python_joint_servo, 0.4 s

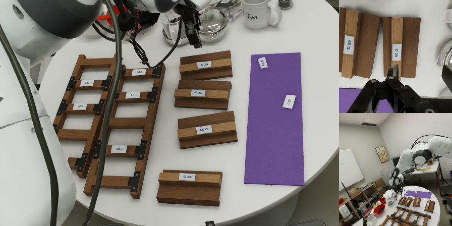R joints 10 53 -29 -90 35 142 65, 699 -194 125, 13 -4 -99, 98 -17 14, 66. Camera -84 -175 853, 61 10 -79, -15 -96 -23
arm.servo_j([0.168, 0.917, -0.511, -1.575, 0.618, 2.484, 1.136])
arm.gripper.move(0.066)

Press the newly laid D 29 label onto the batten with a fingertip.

arm.servo_j([0.272, 0.726, -0.592, -1.737, 0.516, 2.310, 1.202])
arm.gripper.move(0.088)
